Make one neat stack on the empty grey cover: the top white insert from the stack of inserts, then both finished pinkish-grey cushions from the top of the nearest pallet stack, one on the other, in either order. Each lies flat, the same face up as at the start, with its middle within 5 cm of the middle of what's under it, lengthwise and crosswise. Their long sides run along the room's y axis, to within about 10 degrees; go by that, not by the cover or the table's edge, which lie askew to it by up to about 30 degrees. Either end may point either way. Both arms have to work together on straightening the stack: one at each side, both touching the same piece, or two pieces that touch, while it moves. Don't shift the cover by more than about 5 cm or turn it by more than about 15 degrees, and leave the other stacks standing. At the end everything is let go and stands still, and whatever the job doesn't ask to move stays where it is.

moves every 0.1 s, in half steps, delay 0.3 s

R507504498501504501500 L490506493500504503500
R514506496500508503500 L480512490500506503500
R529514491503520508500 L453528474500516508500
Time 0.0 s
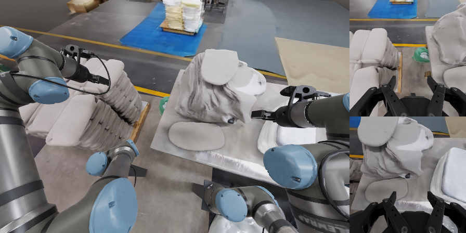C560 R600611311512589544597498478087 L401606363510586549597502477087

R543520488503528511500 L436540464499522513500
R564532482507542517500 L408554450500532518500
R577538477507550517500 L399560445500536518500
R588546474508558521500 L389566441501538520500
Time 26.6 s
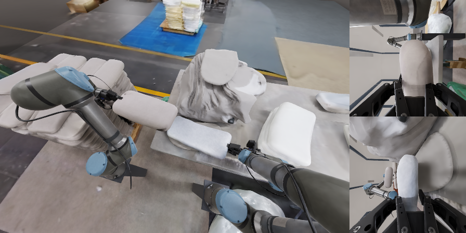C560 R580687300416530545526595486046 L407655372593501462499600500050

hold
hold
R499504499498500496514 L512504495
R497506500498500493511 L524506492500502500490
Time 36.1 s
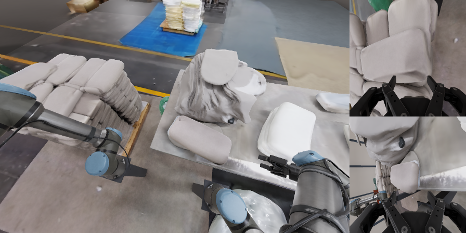C560 R612659272435562545550579465088 L238671336509592538481539410087

L541552481500482500500
L519542490500492500500
L501524490
L499514483
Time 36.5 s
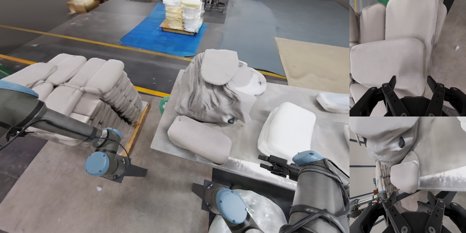C560 R612659272435562545550579465088 L248681332503592539494539408087

L492506461
L490504445
L483502432
L483502432
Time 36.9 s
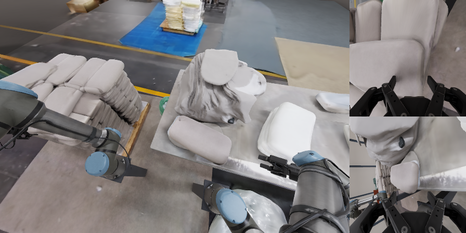C560 R612659272435562545550579465088 L247684327503592539494539408087

L485502441
L490504454
L496502475
L499502489
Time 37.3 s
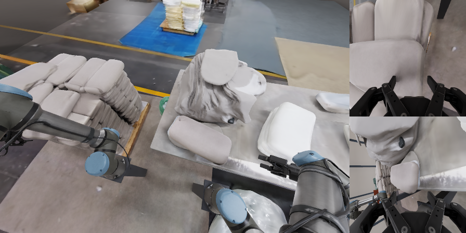C560 R612659272435562545550579465088 L245684316503592539494539408087

hold
hold
hold
hold
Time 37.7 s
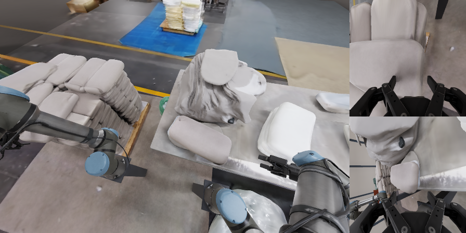C560 R612659272435562545550579465088 L244684314503592539494539408087

L500498500508500500500
L500496497517502499500
L500492497540502498500
L500490494558504495500
L501494496576502493500
L501500496583502494500
L501504501583500494500
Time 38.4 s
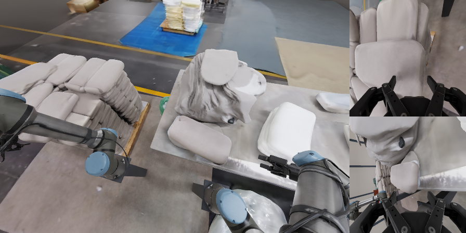C560 R612659272435562545550579465088 L244683314505581558494558419087

L500504506580500494500
L501502514569500495500
L500500518559498497500
L500500521547498496500
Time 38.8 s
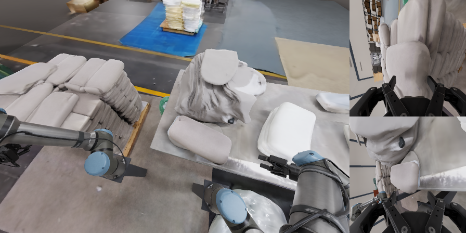C560 R612659272435562545550579465088 L245683314509541591497591459087

L500500518540500498500
L499500513528500498500
L499500510518500500500
L500500506507500498460
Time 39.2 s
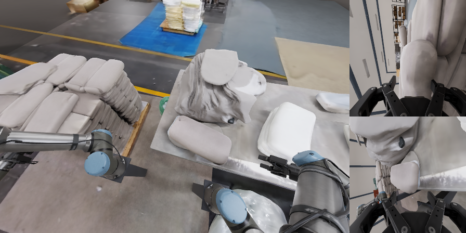C560 R612659272435562545550579465088 L245683317508508599500600492087

L500500503503500500460
L500500500500500500460
L500500500500500500460
L500500500500500500460
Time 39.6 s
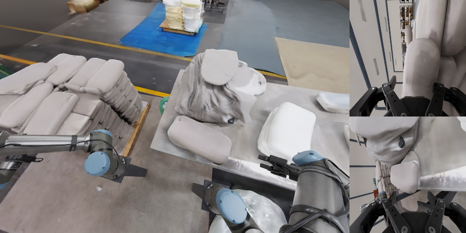C560 R612659272435562545550579465088 L245682318508500600500600500071

L500500500500500500460
L501500501500500500460
L500500500500500500460
hold
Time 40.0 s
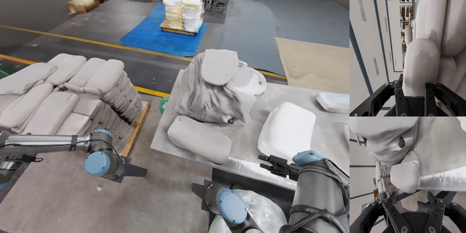C560 R612659272435562545550579465088 L245682318508500600500600500050

hold
hold
hold
L500484500
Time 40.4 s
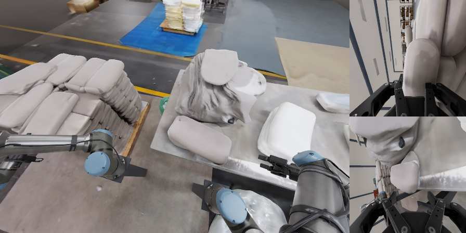C560 R612659272435562545550579465088 L245682319508500600500600500050

L500470500
L500428500
L500396500
L507374501500504500490
L514376499500508500490
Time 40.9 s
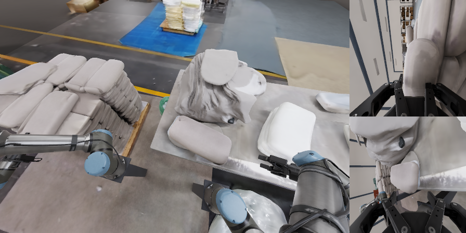C560 R612659272435562545550579465088 L245675319508500600500600500050

L516408501500510500490
L511438499500508500490
L506474500
L503488500
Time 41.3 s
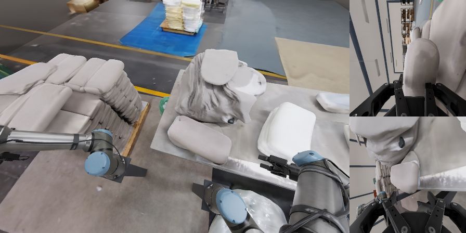C560 R612659272435562545550579465088 L247655318513500599500600500050

hold
hold
L513498509500506500490
L525496517500512500490
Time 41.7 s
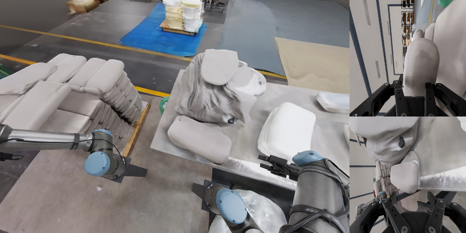C560 R612659272435562545550579465088 L248653318514500599501600500050

L557494538500528500490
L579492552499540501490
L607490572500554500490
L618490578500562500490
L627488584500566500490
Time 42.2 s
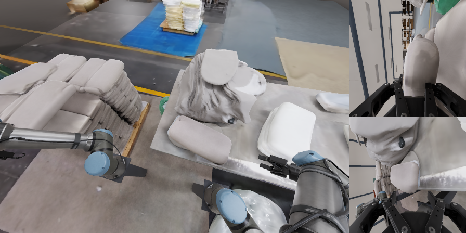C560 R612659272435562545550579465088 L259652326533500594500600500050

L625492582500566500490
L628492579500564500490
L628492576501562499490
L632494572500560500490
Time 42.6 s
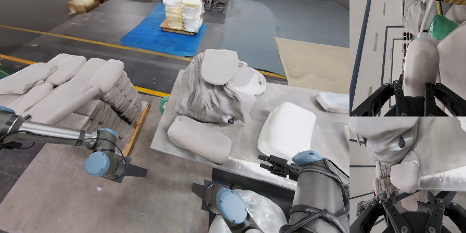C560 R612659272435562545550579465088 L279649339564501576500600500050

L633494568500558500490
L637496560500554500490
L641496556499550499490
L643498547500546500490
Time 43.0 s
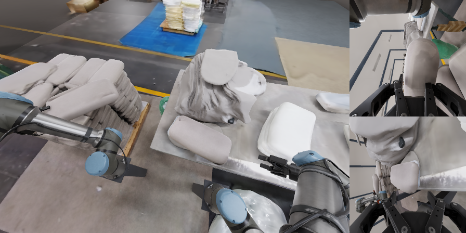C560 R612659272435562545550579465088 L303648353589500546500600500050

L644498543500544500490
L645500536500540500490
L646502531500538500490
L649504523500534500490
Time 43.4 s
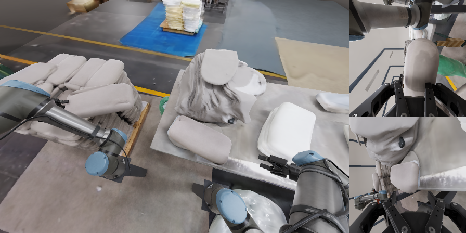C560 R612659272435562545550579465088 L330648362599500517500600500050

L648504517500532500490
L649506513500528500490
L648506511500526500490
L649508507500524500490
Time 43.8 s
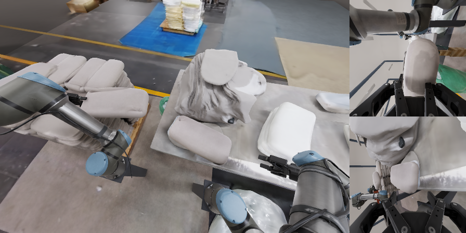C560 R612659272435562545550579465088 L360648367600500491500600500050

L649510502500524500490
L650512494500522500490
L650512492500522500490
L648514485500520500490
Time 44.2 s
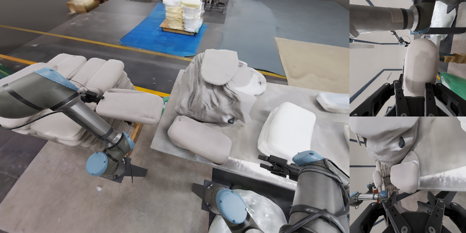C560 R612659272435562545550579465088 L385650368597500478500600500050

L648514482500518500490
L647516473500514500490
L646516472500514500490
L645518463500512500490
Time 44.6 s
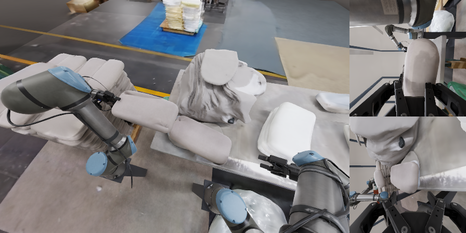C560 R612659272435562545550579465088 L416652365593500464500600500050

L644520462500512500490
L642522455501508499490
L642522452501508499490
L640522448500508500490
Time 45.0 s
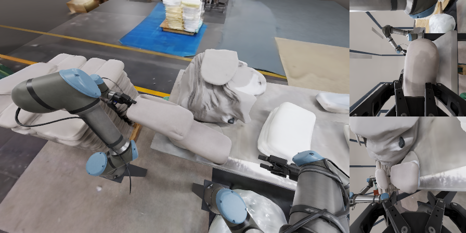C560 R612659272435562545550579465088 L439655360591500458499600500050

L639522450500508500490
L637522448500506500490
L639522450500506500490
L626526455500506500490
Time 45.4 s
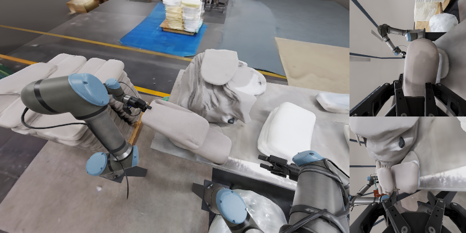C560 R612659272435562545550579465088 L465660351588500453500600500050

L613532461500506500490
L578550479
L556564491500502503490
L528560501
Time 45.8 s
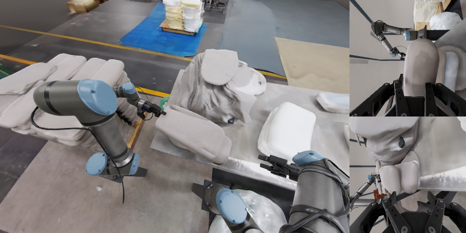C560 R612659272435562545550579465088 L489664343586500450500600500050

L518546500
L507524501
L504512501
hold
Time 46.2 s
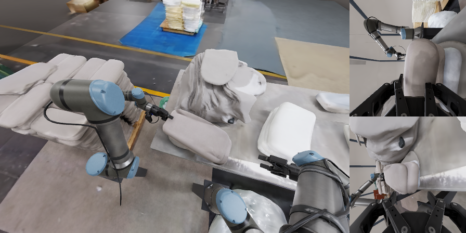C560 R612659272435562545550579465088 L497674342586502449498600501050

hold
hold
R489508509503500503491 L500502500500500500525
R478514515505500507491 L500502500500500500525
